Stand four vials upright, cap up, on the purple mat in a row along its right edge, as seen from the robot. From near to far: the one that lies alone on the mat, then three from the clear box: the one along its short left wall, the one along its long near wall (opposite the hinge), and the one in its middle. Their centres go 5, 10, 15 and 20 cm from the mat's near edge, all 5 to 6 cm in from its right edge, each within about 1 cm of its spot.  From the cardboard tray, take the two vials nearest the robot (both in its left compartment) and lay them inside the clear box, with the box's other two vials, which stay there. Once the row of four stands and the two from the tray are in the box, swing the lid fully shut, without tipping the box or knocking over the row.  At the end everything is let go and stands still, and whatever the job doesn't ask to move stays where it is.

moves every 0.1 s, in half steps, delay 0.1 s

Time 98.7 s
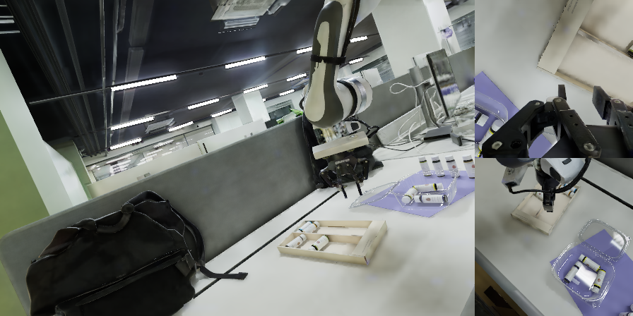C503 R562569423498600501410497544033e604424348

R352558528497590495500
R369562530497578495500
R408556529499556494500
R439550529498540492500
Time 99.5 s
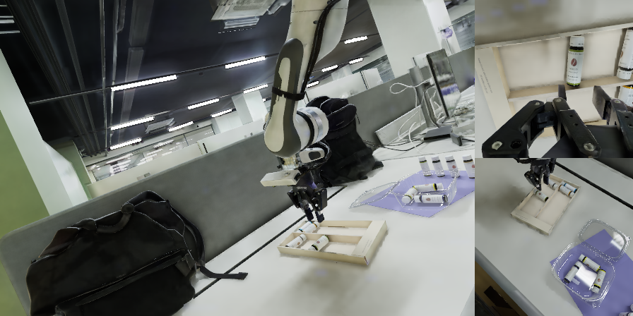C503 R533577425499600501447499585033e586437351

R503518512497504497500
R502520510497504497500
R500518510
R500514508
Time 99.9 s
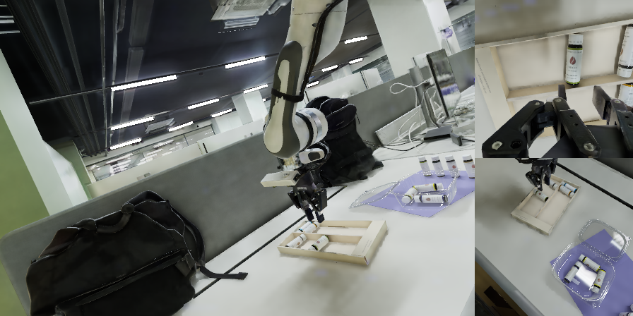C503 R533578426499600500448500586033e586438352

R499508504
hold
hold
R501496498
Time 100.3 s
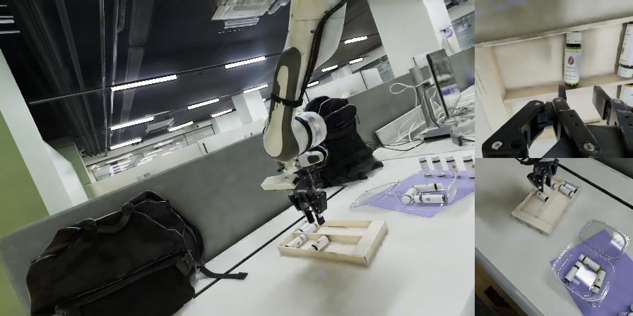C503 R533580427500600500449500586033e585439352

R501496498
R501496498
R501496498
R501496498
R501496498
R501496498
R501496498
R501496498
R501496498
R501498498
R501498498
R503498497
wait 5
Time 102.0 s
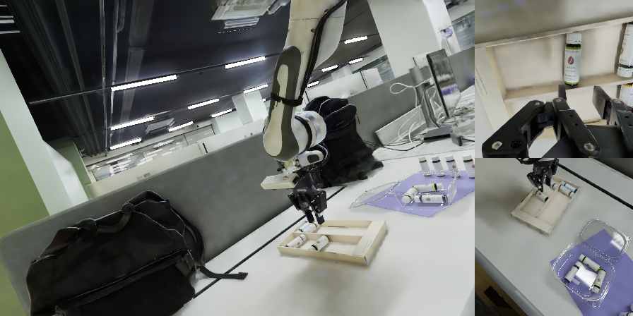C503 R533579427500600500449500586033e585439352

hold
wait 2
R486518495502500500507
R477534489502500500507
R463558484502500500505
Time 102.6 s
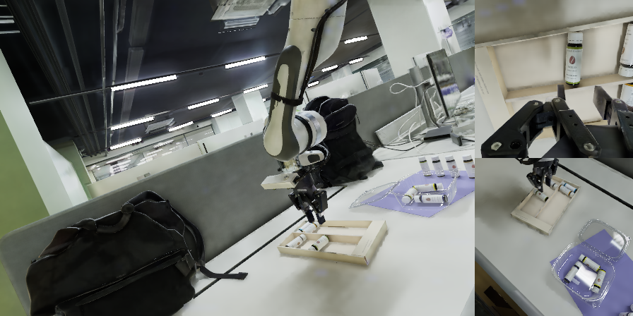C503 R533579426500600499449501586037e585439352

R454580482
R459584492
R466582502
R474568513
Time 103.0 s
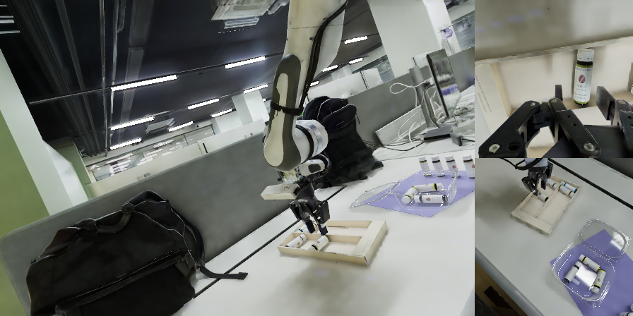C503 R530587421501600498448502586040e582442353

R479556515
R482544517
R481536515
R479532514
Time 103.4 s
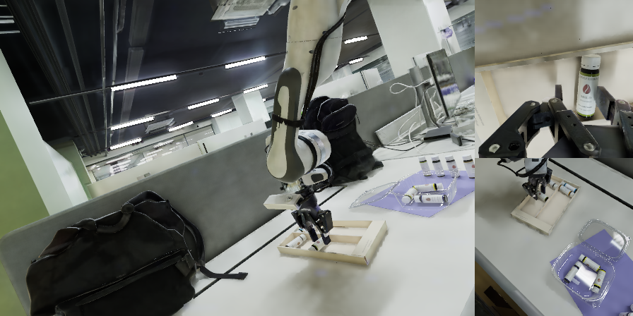C503 R530592421502600498449502586040e580446354

R481530513
R483528513
R483526513
R483524513
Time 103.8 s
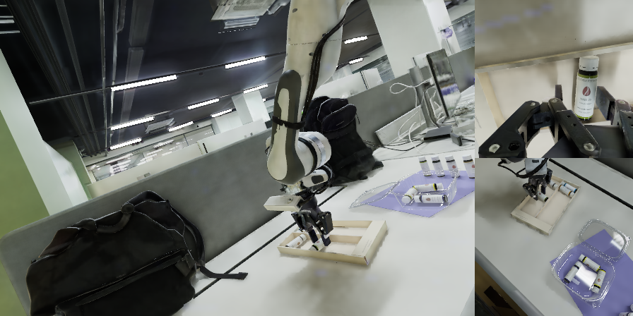C503 R530593421502600499449502586040e579447354

R483524513
R483522513
R484520510
R490516509
